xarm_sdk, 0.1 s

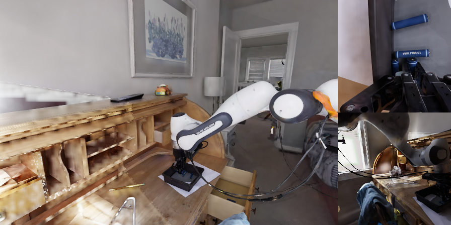R 770 84 17, 9 -13 -99, -29 95 -15, 14. Camera 165 670 537, 75 -63 -21, -64 -77 -1
arm.set_servo_cartesian([769.6, 84.4, 17.3, -171.2, 2.4, -162.8])
arm.set_gripper_position(134)

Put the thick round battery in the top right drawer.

arm.set_servo_cartesian([764.0, 89.0, 40.5, -171.3, 2.4, -162.9])
arm.set_gripper_position(1)
